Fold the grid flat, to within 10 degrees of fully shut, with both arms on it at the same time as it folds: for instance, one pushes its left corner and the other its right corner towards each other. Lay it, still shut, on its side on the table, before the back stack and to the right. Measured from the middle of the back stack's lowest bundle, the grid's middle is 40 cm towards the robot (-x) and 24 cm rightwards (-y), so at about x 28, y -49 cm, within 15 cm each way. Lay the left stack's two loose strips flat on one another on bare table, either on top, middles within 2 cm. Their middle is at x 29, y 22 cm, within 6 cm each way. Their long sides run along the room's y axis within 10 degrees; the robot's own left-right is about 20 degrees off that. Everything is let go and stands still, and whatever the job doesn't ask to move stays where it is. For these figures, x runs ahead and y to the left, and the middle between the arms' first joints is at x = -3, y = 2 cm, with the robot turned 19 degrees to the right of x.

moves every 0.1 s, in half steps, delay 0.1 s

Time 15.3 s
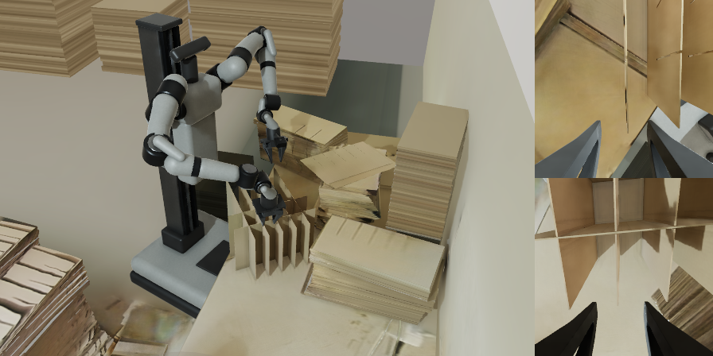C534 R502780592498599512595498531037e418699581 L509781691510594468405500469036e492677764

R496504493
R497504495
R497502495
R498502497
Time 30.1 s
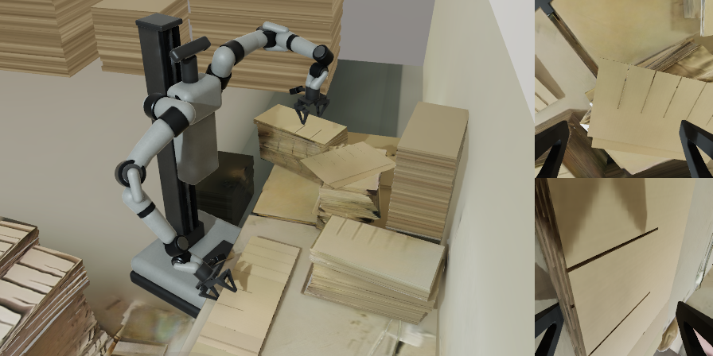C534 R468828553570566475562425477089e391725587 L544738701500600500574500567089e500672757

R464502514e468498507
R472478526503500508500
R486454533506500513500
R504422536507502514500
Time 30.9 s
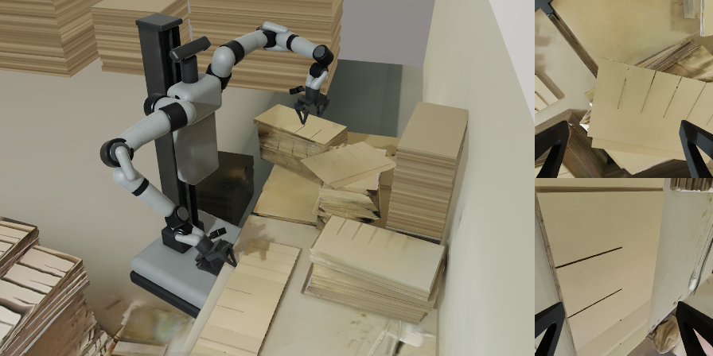C534 R468804567560577480573436474089e385703585 L544738701500600500574500567089e500672757

R497482499
R487508494
R490510499
R490510499
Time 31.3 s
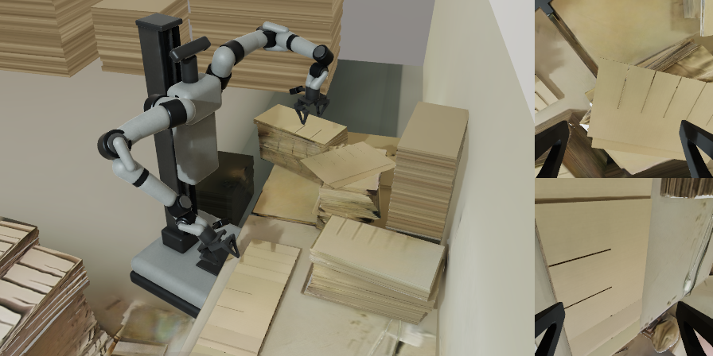C534 R469800567560577479573437475089e384698585 L544738701500600500574500567089e500672757

R491510501
R493508500
R496504501
R498504501
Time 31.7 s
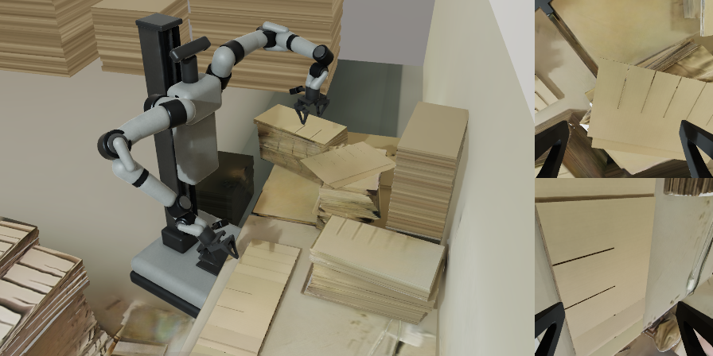C534 R468801567559578479574437474089e384698585 L544738701500600500574500567089e500672757

R499502503
hold
hold
hold
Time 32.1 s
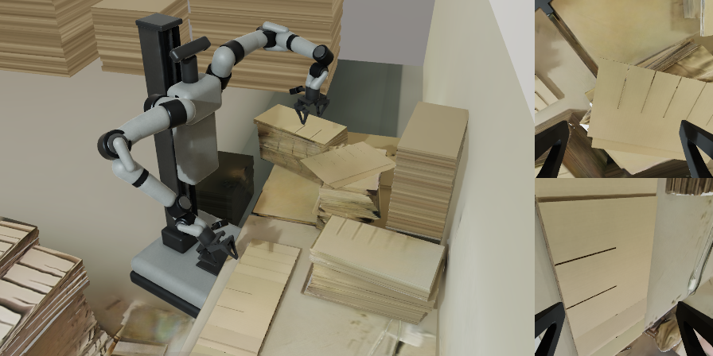C534 R468802567559578479574438474089e384698585 L544738701500600500574500567089e500672757

R510488527498496494460
R522476555498490489460
R540460596498482479460
R547448610495480474475
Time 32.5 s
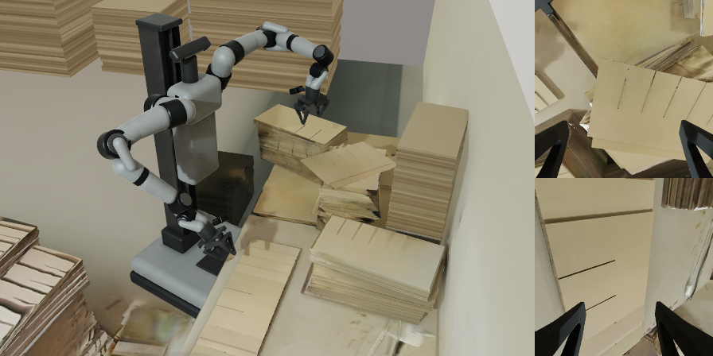C534 R471798577564575482571434478039e384698585 L544738701500600500574500567089e500672757

R549444621495480474491
R549444621495480474500
R553448619494480473500
R557452625496480472500
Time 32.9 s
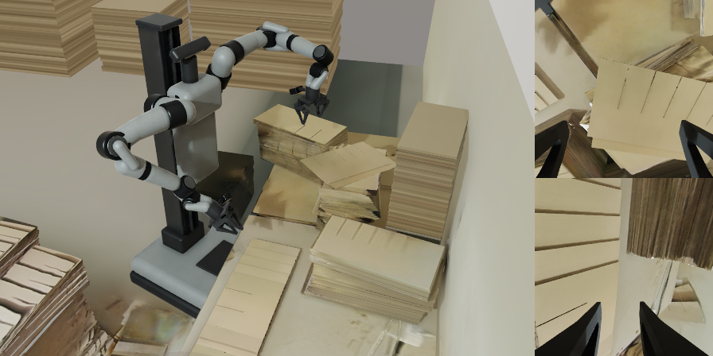C534 R479789600577563488562422490030e384702586 L544738701500600500574500567089e500672757

R559460629497480473500e526560502
R561462628497480473500e537568502
R572462620496478469500
R581460614497482466500
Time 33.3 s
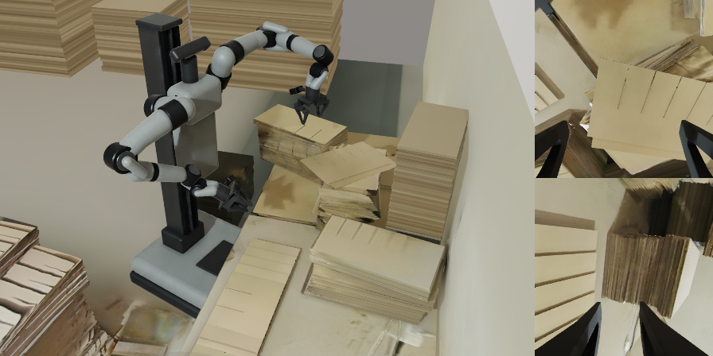C534 R490782625588548498548412499030e389716588 L544738701500600500574500567089e500672757

R567482626503482472500
R564490635507482474500
R568490628504484473500
R570490631506484472500
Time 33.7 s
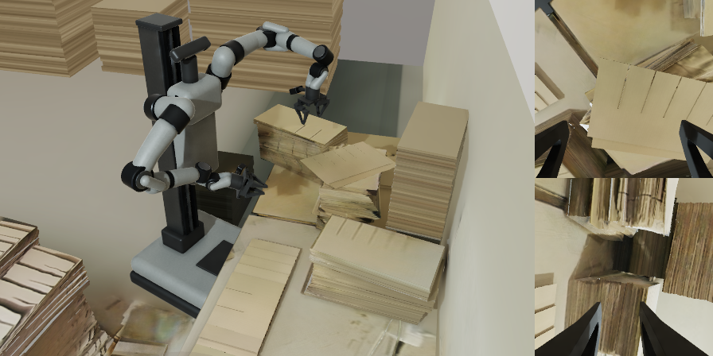C534 R503781649594532509532405502030e399735594 L544738701500600500574500567089e500672757

R570494631506482472500
R570494631504482471500
R572490630503482469500
R577486627503484469500
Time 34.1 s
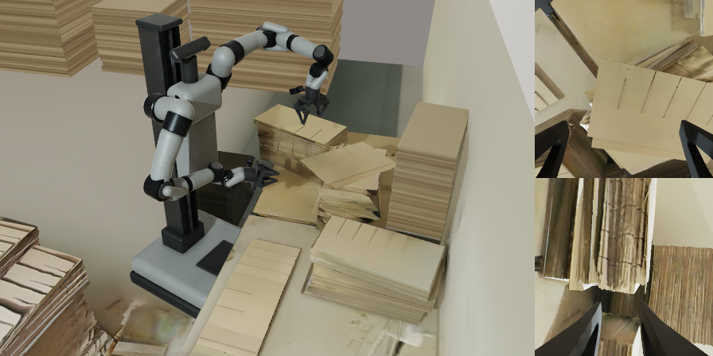C534 R515784675596517521517402503030e412752607 L544738701500600500574500567089e500672757

R574480600506490472500
R567478576506496477500
R552482545505500482500
R539486529503500486500
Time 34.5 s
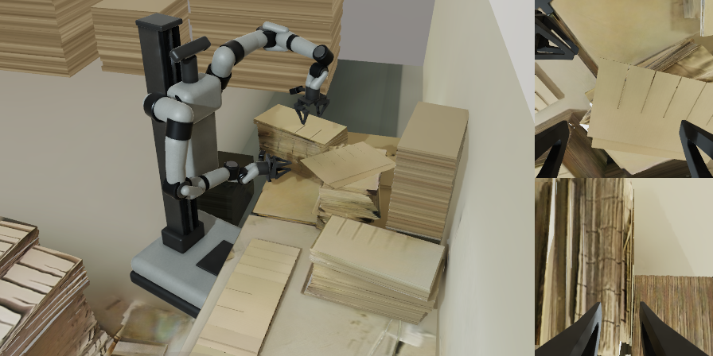C534 R527783691597504526504400500030e422761621 L544738701500600500574500567089e500672757

R522486514501500490500e502514528
R511490505e493510514
R503492501
R503492501
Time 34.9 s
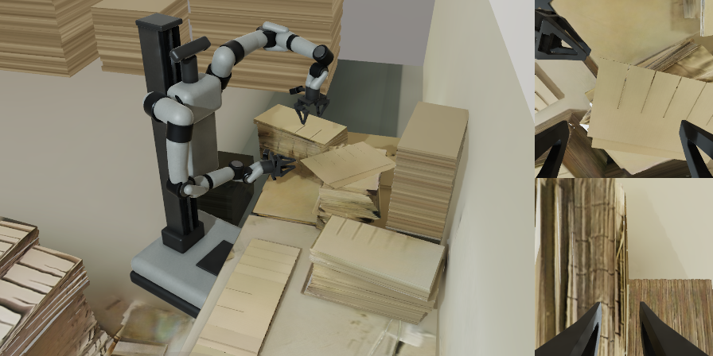C534 R529782692597500525501400499030e423763625 L544738701500600500574500567089e500672757

R504492499
R502494499
R503494498
R503496498
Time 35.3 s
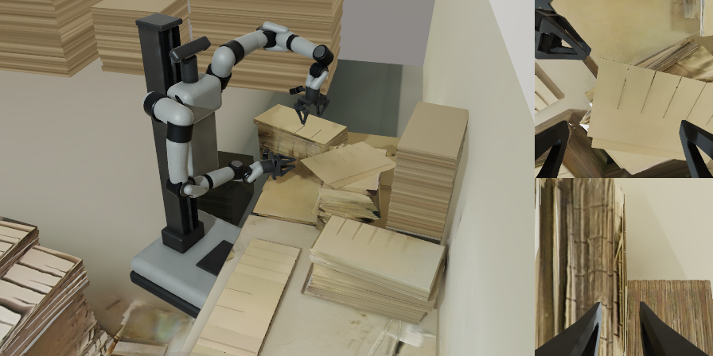C534 R529781693597499526500400499030e423763625 L544738701500600500574500567089e500672757

hold
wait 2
R511496505
R521492513
R529492514
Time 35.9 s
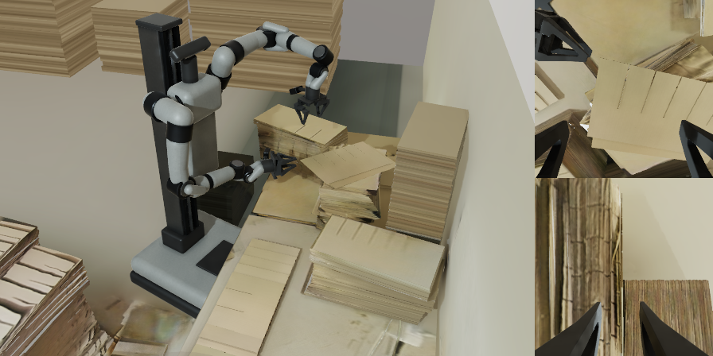C534 R531780693597499526499400499030e424763626 L544738701500600500574500567089e500672757

R531498511
R523502506e504508521
R515504504e495510518
R503504505
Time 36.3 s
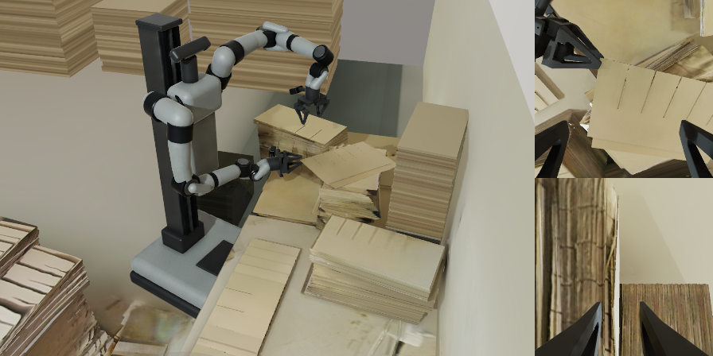C534 R536779694597499525499400500030e427764629 L544738701500600500574500567089e500672757

R497504507
R498504501
R498504501
R498504501
R498504501
R498504501
R498504501
hold
R500502500501500502470
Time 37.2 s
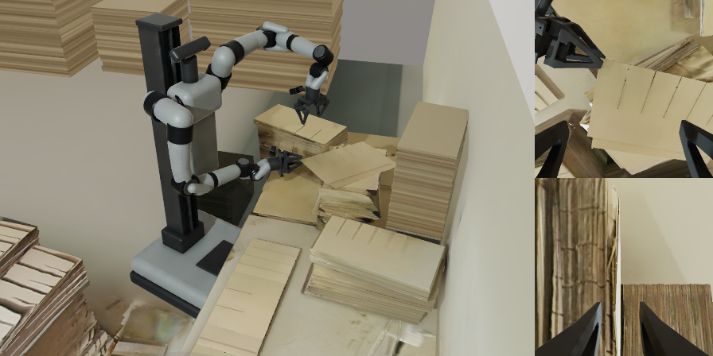C534 R536779695597499526499400499030e426764630 L544738701500600500574500567089e500672757

R500502500500500500470
R500500500500500500483
hold
hold
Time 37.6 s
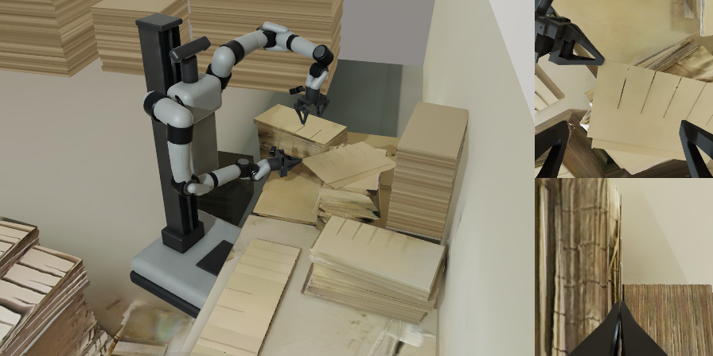C534 R536780695597499526499400500001e426764630 L544738701500600500574500567089e500672757

hold
R500488500502500496499
R500478500503500493499
R504476495502498492499
R507476488502498492499
R514484471e493500490
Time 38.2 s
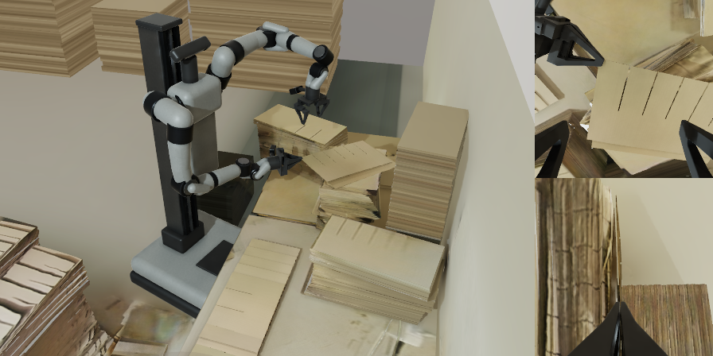C534 R536777695596496527496400498001e426764630 L544738701500600500574500567089e500672757

R521488460501498497499e493500486
R517506460
R509514474498496504500
R506516484497498507499
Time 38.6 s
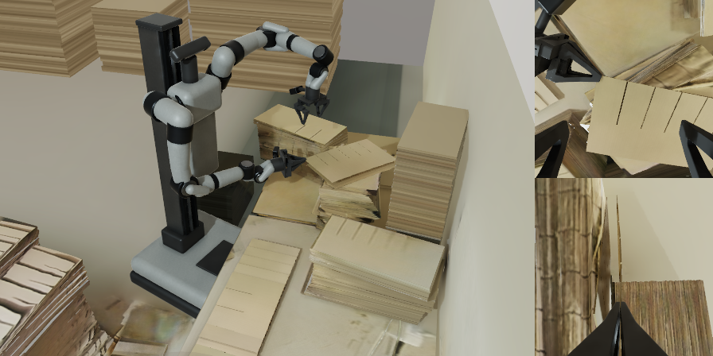C534 R540776689596495528496400498001e426764628 L544738701500600500574500567089e500672757

R504518488497500509499
R499514496497500507499e491504504
R498506497e491504504
hold
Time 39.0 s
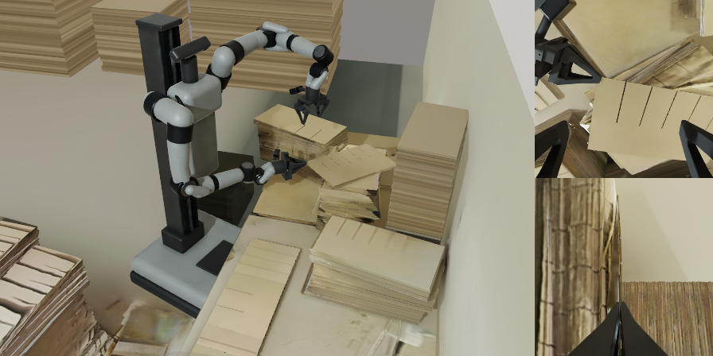C534 R541778688596499528499400500001e425764627 L544738701500600500574500567089e500672757

hold
R500504500500500500525
R500506500500500500525
R503506498500500500519
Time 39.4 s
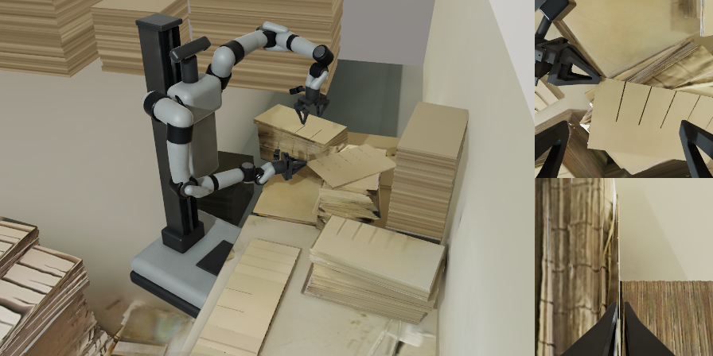C534 R540778688596499528499400499022e425764628 L544738701500600500574500567089e500672757

R507510496
R518506491
R529500490e510504515
R540494488e517504518
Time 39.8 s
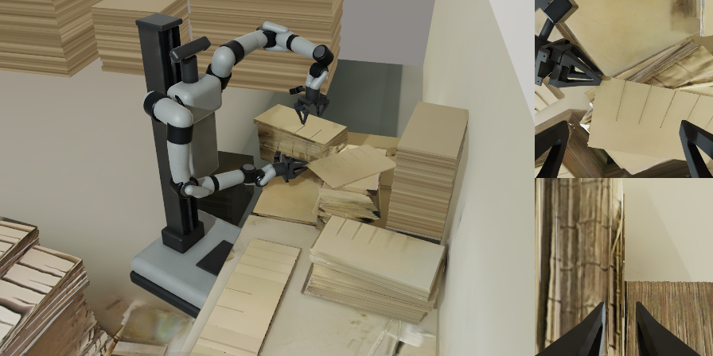C534 R543780686596500529500400500024e426764629 L544738701500600500574500567089e500672757

R541496490
R529498497
R523496494
R514496493
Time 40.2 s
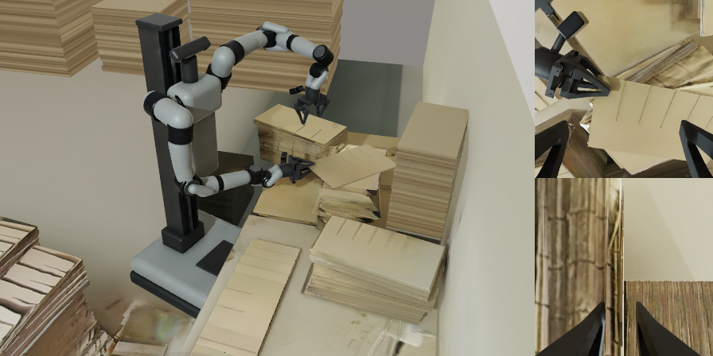C534 R549780685596500528500400500024e429764631 L544738701500600500574500567089e500672757

R508498494
R503498498
R503498498
R503498498
R503498498
R503498498
hold
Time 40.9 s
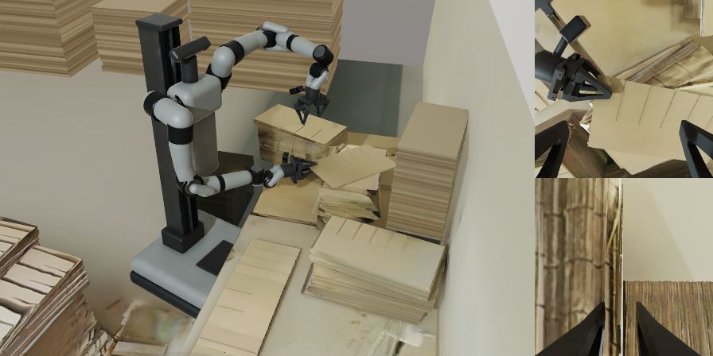C534 R550780685596500528500400500024e430764631 L544738701500600500574500567089e500672757

hold
hold
hold
R500500500500500500475
R500500500500500500475
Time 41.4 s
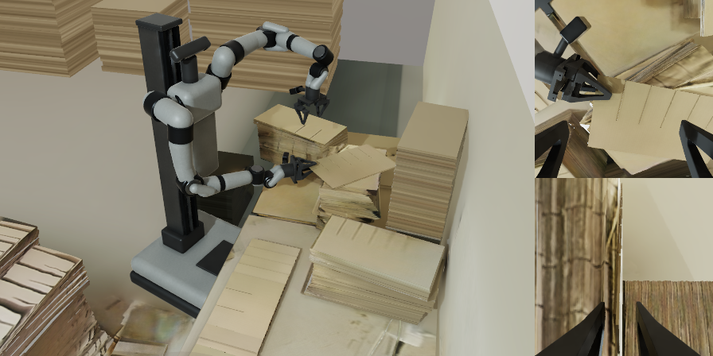C534 R550780685596500528500400500012e430764631 L544738701500600500574500567089e500672757

R500500500500500500488
hold
hold
hold
R497480499
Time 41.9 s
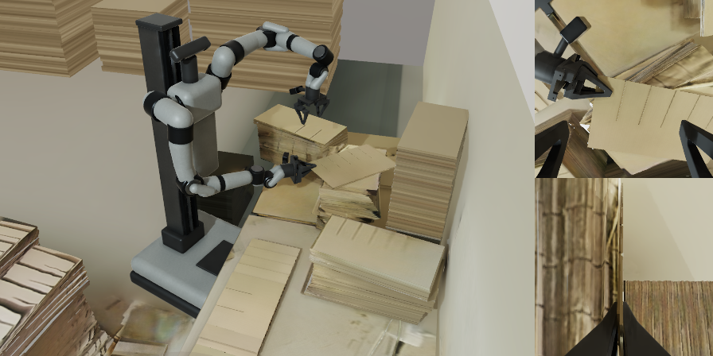C534 R550780685596500528500400500003e430764630 L544738701500600500574500567089e500672757

R494460499
R479446494500496500498
R464454493500490500498
R432482480498476501498
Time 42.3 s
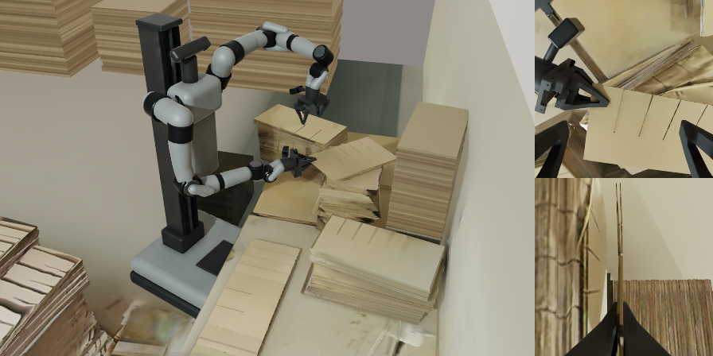C534 R547769683595497530498400498003e427762624 L544738701500600500574500567089e500672757

R407500473497464502498
R394510460495460503498
R393510458497458502498
R397504453496460501498
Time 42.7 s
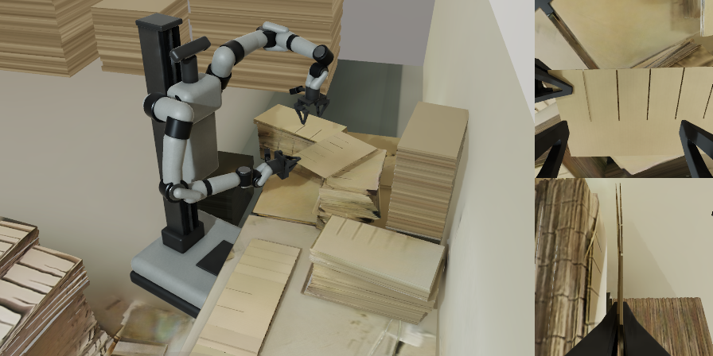C534 R528769679583499556499400498003e417755608 L544738701500600500574500567089e500672757

R397502453496460501498e446442433
R396502456498460501498e448450448
R400506458498462501498
R408520470499460503498
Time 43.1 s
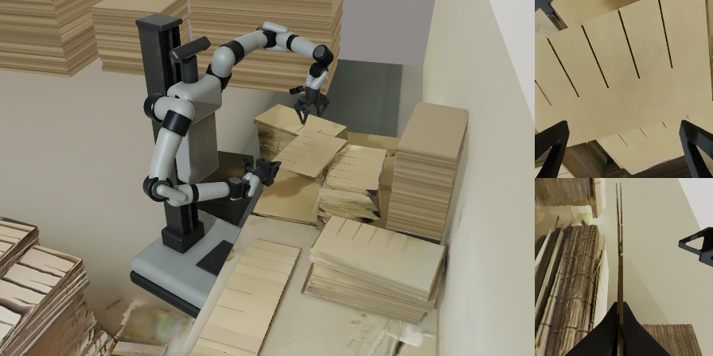C534 R508769671563499578499400500003e408746597 L544738701500600500574500567089e500672757

R420524474498460501498
R448550484486476504498e467532519
R462570501478490507498e468532524
R472594533476492511498
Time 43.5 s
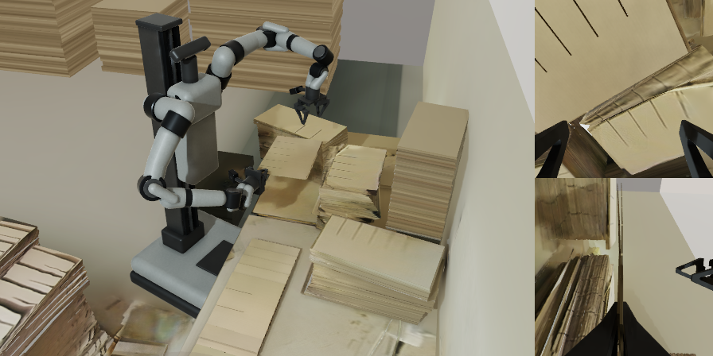C534 R497776667548506588500400507003e405745596 L544738701500600500574500567089e500672757

R494602535472494509498
R512600547474496508498
R513586566480496506498
R513578585483498504498e520556563
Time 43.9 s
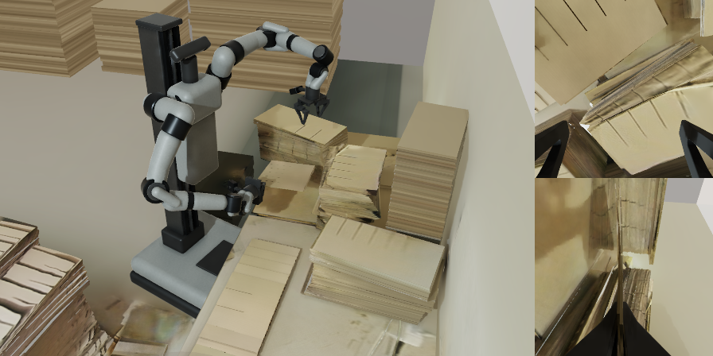C534 R498796674544525586506403525003e407752603 L544738701500600500574500567089e500672757

R515574588485500503498e519554569
R513560570491502501498
R509550547492500503498
R506534523
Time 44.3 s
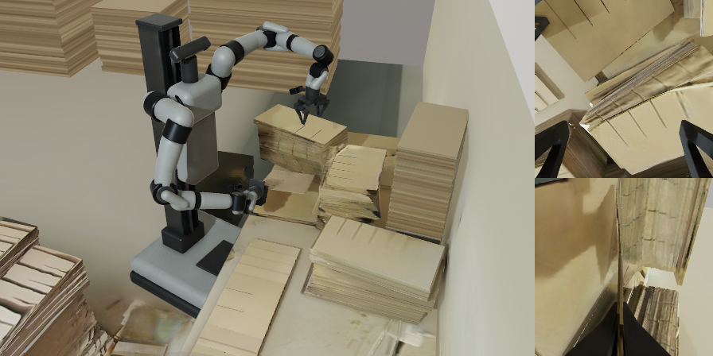C534 R501809686544532584508406532003e411759612 L544738701500600500574500567089e500672757

R499522513
R496512508
R494508506
R496502508
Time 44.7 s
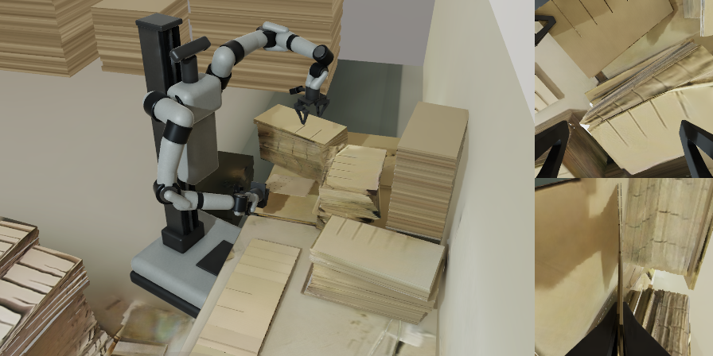C534 R501812686544534583509406534003e413761614 L544738701500600500574500567089e500672757

R496502508
R496502508
R497502507
R496500508
R498500504
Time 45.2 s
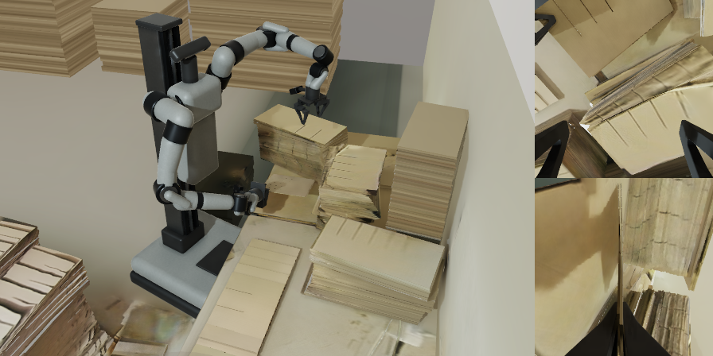C534 R501812687544534583508406534003e413761614 L544738701500600500574500567089e500672757

hold
hold
R501518497496502505540
R499536496491502508540
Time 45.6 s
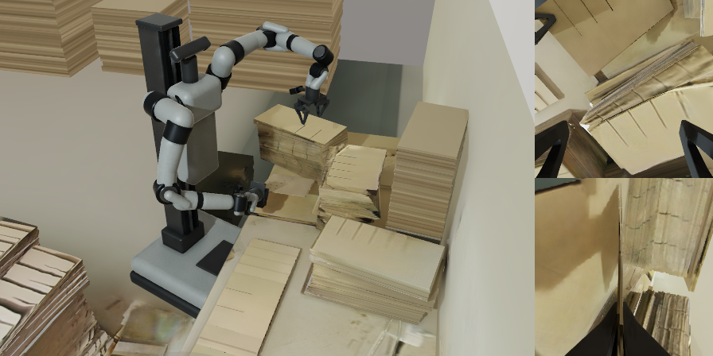C534 R501812687543534583509406534011e413761615 L544738701500600500574500567089e500672757

R500548493487502513540
R501552490487502513540
R502548489487502513540
R501548490487502513531
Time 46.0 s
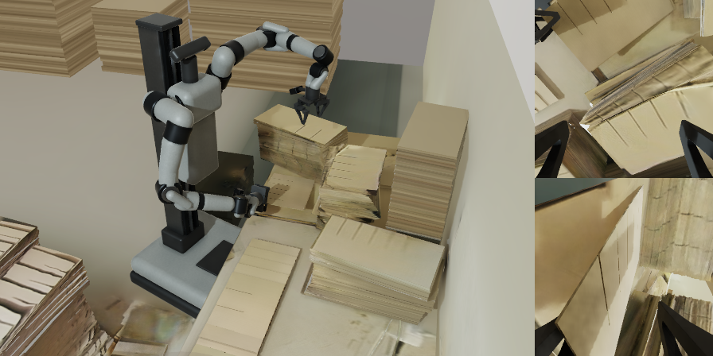C534 R500822687541544580517410540076e414762616 L544738701500600500574500567089e500672757

R497534481491502511514
R495520470494502506500
R489512462
R481508457
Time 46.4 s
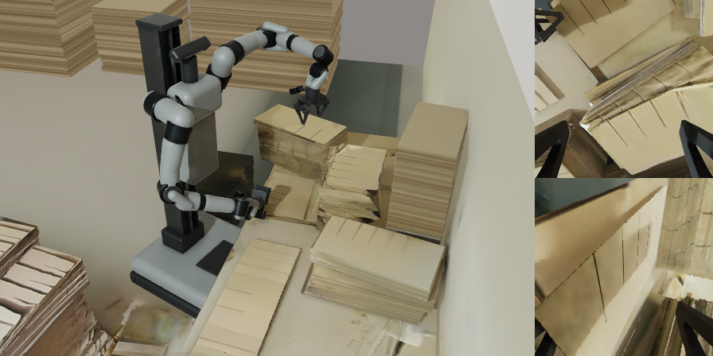C534 R499826685540549578521413544089e414761616 L544738701500600500574500567089e500672757

R482500454
R488488457497500502500
R492452462492504506500
R491420465484506508500
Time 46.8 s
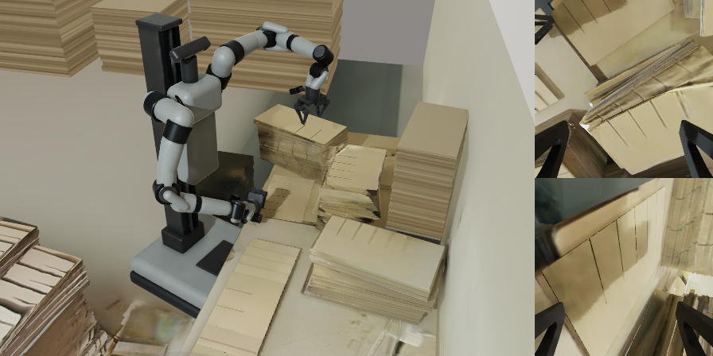C534 R496823679539551577523414546089e410758610 L544738701500600500574500567089e500672757

R491404468482508509500
R485410467481508511500
R484452479488504508500e485458459
R491488487495500503500e500478478
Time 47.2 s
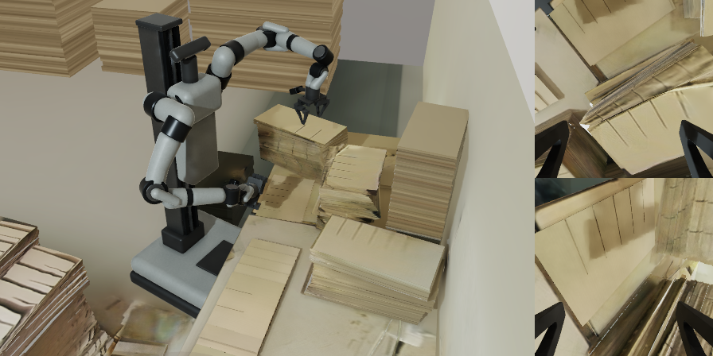C534 R495804674541560569528420553089e404751602 L544738701500600500574500567089e500672757

R497508488
R496504493
R497504495
R497504495
R498502497
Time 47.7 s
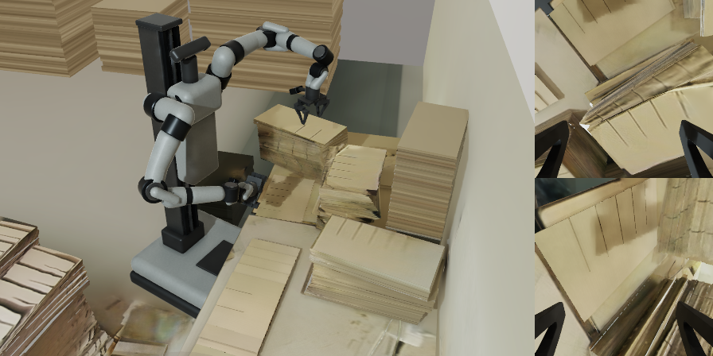C534 R495805673540561568529421554089e404749600 L544738701500600500574500567089e500672757

R499500496
hold
hold
hold
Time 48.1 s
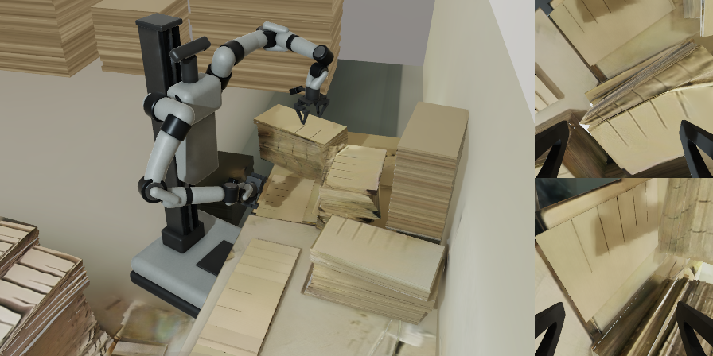C534 R495806673540561568529421554089e404749600 L544738701500600500574500567089e500672757

hold
hold
hold
hold
